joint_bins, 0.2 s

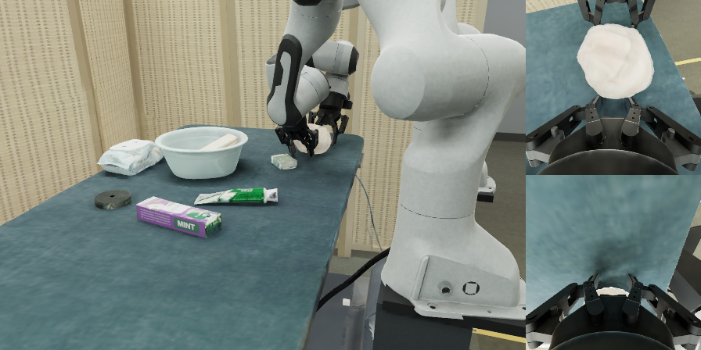R joints -25 23 -19 -136 42 134 -22, 343 -509 19, 8 43 -90, -98 20 1, 58. L joints -41 46 -17 -101 -25 161 28, 378 -359 20, -9 -43 -90, -98 21 0, 51. Camera 31 943 433, 32 -88 -34, -94 -34 -1

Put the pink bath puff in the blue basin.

128 128 128 128 128 128 128 174 128 128 128 128 128 128 128 153
